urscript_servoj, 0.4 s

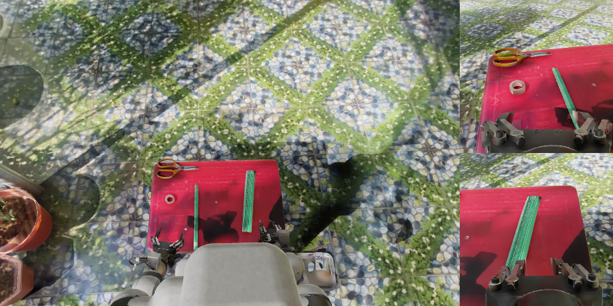R joints -102 73 25 124 20 -38 8, 323 -184 107, 67 14 -73, 10 -99 -10, 38. L joints 113 -72 -27 -123 -13 16 -3, 291 208 113, 79 -13 -60, -15 -99 2, 88. Camera 59 -16 1387, 42 -2 -91, -2 -100 1
servoj([-1.7761, 1.2825, 0.4431, 2.1710, 0.3515, -0.6553, 0.1368]) # right
rq_move(145) # right
servoj([1.9677, -1.2498, -0.4695, -2.1479, -0.2304, 0.2753, -0.0602]) # left
rq_move(0) # left

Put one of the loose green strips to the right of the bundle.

servoj([-1.2220, 0.8519, 0.0422, 2.0305, 1.3652, -0.7239, 0.8083]) # right
rq_move(166) # right
